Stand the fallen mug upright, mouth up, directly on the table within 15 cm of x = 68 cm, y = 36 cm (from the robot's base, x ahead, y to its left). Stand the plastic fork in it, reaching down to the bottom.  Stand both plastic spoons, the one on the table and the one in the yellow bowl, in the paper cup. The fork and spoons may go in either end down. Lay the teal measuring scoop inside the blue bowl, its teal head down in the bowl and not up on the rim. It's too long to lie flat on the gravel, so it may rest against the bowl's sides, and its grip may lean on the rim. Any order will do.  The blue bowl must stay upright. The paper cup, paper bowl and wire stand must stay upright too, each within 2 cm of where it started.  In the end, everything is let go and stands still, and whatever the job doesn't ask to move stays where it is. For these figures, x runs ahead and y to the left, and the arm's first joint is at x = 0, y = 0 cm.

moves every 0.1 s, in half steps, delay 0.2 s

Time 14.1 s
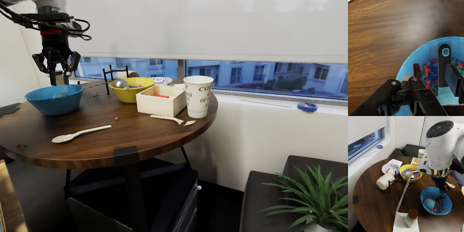C525 R411537392507591459401503489035e387424315

R567500444498558506500
R563506444498558506500
R563508444498558506500
R561512448498556506500
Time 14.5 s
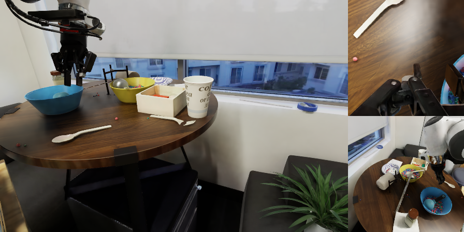C525 R425537385495591458401502516035e389424313

R563516450500556506500
R563522455500556506500
R564528457502558507500
R563534461502556505500
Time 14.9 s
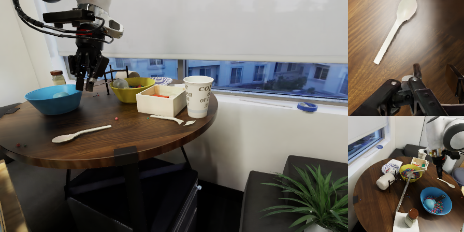C525 R436539376484590460409503542035e392424313

R557534467502552505500
R542530477501542504500
R528528482501532504500
R519528490502526505500
